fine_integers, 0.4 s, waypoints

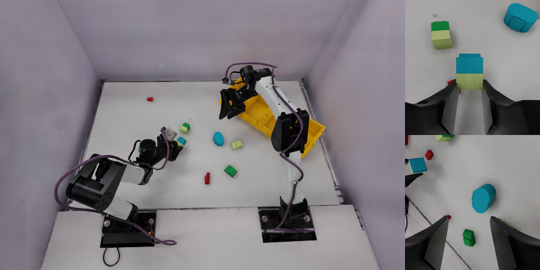R 416 -86 136, 0 65 -76, 43 -69 -59, 54. L 312 125 59, 71 -63 -31, -64 -76 7, 31. Camera -159 38 931, 51 -2 -86, -2 -100 1
41606,-8587,13583,-23832,-5397,-2018,5427,31197,12532,5902,21129,-7083,14890,3110

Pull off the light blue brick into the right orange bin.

38028,-3538,12192,-21833,-4080,-290,5416,33299,8580,8393,17063,-10102,15715,0
